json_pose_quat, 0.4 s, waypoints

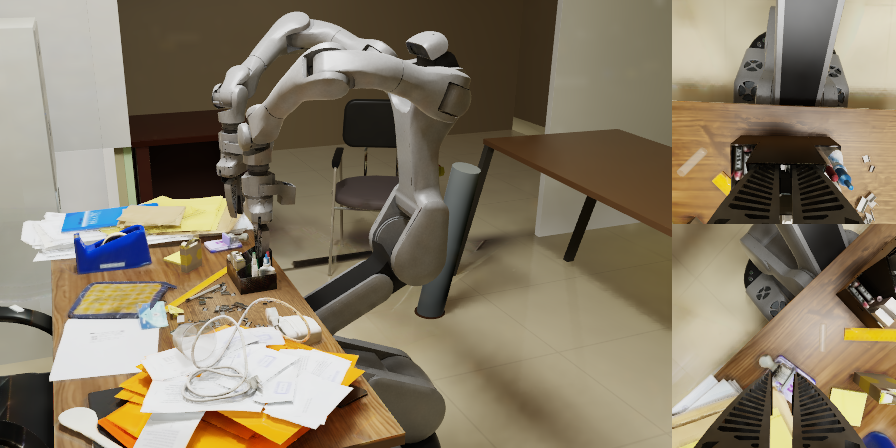R 186 -271 117, 0 -1 -100, 67 74 -1, 27. L 168 -28 59, 0 1 -100, -6 100 1, 13. Base. Camera 559 1747 818, -30 -89 -34, -95 32 0
{"right": {"position": [0.186, -0.271, 0.117], "rotation": [0.001, 0.359, 0.933, -0.003], "gripper": 0.027}, "left": {"position": [0.168, -0.028, 0.059], "rotation": [0.001, 0.031, -0.999, -0.005], "gripper": 0.013}, "base": [0.000, 0.000, 0.000]}

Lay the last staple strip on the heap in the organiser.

{"right": {"rotation": [0.001, 0.359, 0.933, -0.004], "gripper": 0.028}, "left": {"position": [0.170, -0.026, 0.061], "rotation": [0.001, 0.030, -1.000, -0.006], "gripper": 0.015}}
